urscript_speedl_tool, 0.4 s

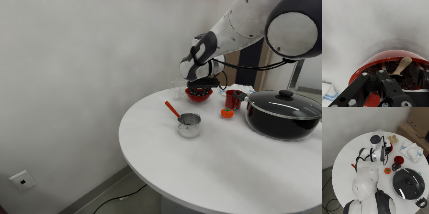R 197 363 814, 8 94 34, -98 2 18, 36. Camera 412, -3 46 89, 100 6 0

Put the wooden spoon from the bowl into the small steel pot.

speedl(in_tool([0.000, 0.001, -0.001, 0.00, 0.01, 0.00]), a=5)
rq_move(254)
